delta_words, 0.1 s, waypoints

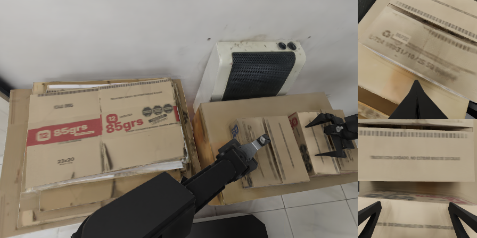R 537 610 203, -44 90 -3, -10 -2 99, 99. L 278 621 153, 54 76 36, 56 0 -83, 0. Camera 733, 10 92 39, 99 -11 0

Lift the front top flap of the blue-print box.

R left 14 down 6 near 8 tipnear 1 ccw 1 open 1 L left 12 up 6 away 6 tipaway 1 tipright 1
